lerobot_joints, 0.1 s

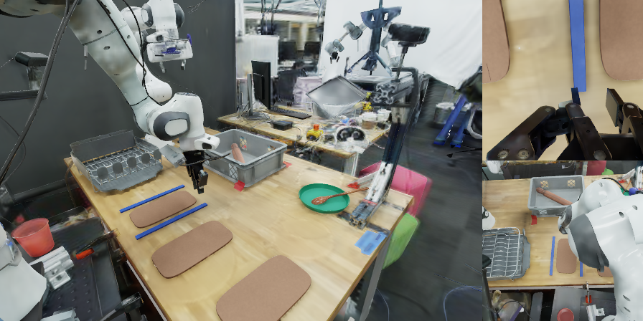R joints 32 31 -11 -127 18 157 6, 506 187 84, -1 2 -100, 0 100 2, 34. Camera 219 -526 546, 51 75 -43, 81 -58 -5
{"j1.pos": 32.3, "j2.pos": 30.9, "j3.pos": -10.7, "j4.pos": -126.8, "j5.pos": 18.0, "j6.pos": 156.5, "j7.pos": 5.8, "grip.pos": 38}

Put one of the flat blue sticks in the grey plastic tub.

{"j1.pos": 33.7, "j2.pos": 29.1, "j3.pos": -10.9, "j4.pos": -131.1, "j5.pos": 16.3, "j6.pos": 159.4, "j7.pos": 3.6, "grip.pos": 39}
